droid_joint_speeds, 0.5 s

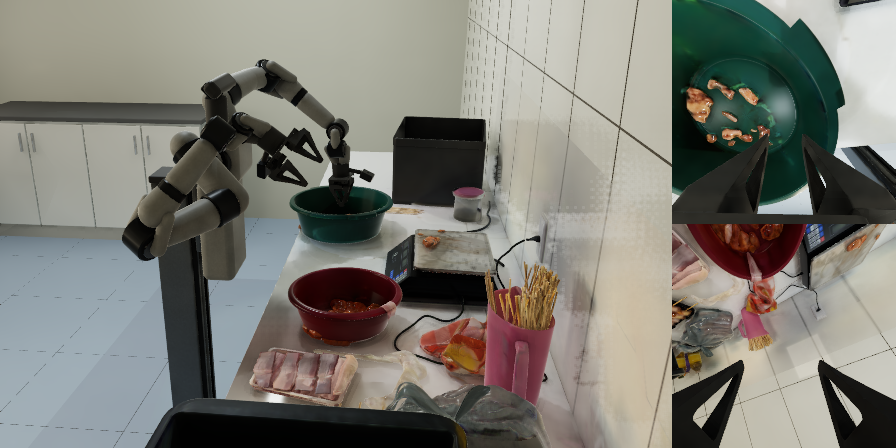R joints 44 70 127 -141 28 -41 -87, 275 -248 426, 80 2 -61, 27 88 39, 89. L joints -102 67 -119 -91 101 47 -3, 290 382 146, 7 0 -100, -14 -99 -1, 40. Camera 497 -1749 847, -10 93 -34, 99 11 0

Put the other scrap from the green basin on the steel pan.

[0.00, 0.00, 0.00, 0.00, 0.00, 0.00, 0.00, 0.01, 0.20, 0.24, 0.05, -0.04, -0.38, -0.04, -0.15, 0.55]
